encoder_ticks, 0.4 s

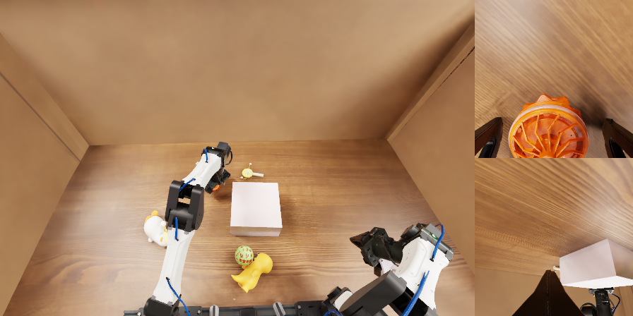R joints -56 71 49 -67 -36 89, 186 -350 138, 49 33 -81, -56 83 0, 0. L joints -17 146 126 -66 -11 -63, 491 126 16, 11 15 -98, 71 -70 -2, 81. Camera -41 42 873, 62 -2 -78, -4 -100 0
1406,2854,2606,1281,1641,3066,0,1850,3708,3477,1301,1927,1336,81

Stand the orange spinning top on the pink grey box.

1406,2854,2606,1281,1641,3066,0,1854,3693,3461,1306,1931,1334,69
